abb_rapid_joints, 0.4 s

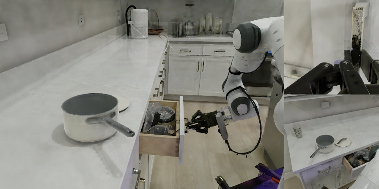R joints -15 47 -11 -112 94 107 -68, 602 -54 -156, 50 78 -38, 21 32 92, 14. Camera -272 630 449, 84 -40 -37, -43 -90 0
MoveAbsJ [-15.3,47.2,-11.3,-112.1,94.1,107.4,-68.2], vmax, fine, tool0;
g_MoveTo 14.4;

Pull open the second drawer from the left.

MoveAbsJ [-10.6,46.7,-8.8,-111.0,98.1,114.3,-66.2], vmax, fine, tool0;
g_MoveTo 0.3;
